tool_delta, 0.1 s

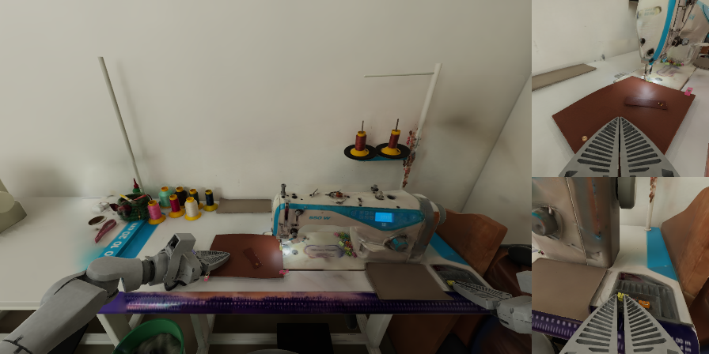R 565 567 414, -18 53 83, 98 0 20, 7. L -136 563 524, 67 44 60, 67 1 -75, 0. Base. Camera 583, 0 45 89, 100 0 0

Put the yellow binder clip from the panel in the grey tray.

R500500500500500500493 L495500500500499499500 B500500500
